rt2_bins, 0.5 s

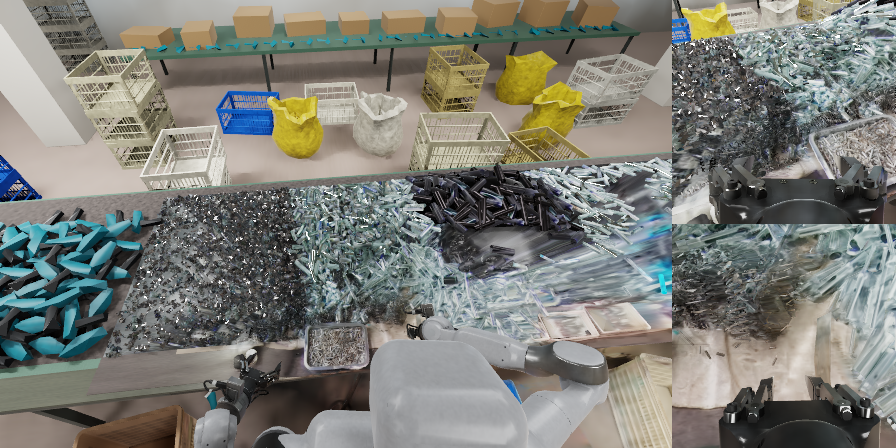R 477 -205 34, 36 6 -93, 15 -99 0, 35. L 309 328 192, 80 -21 -56, -26 -96 -2, 88. Camera -48 77 1264, 67 3 -74, 4 -100 -1

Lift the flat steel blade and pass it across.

0 133 99 124 129 118 124 151 128 128 128 128 128 128 0
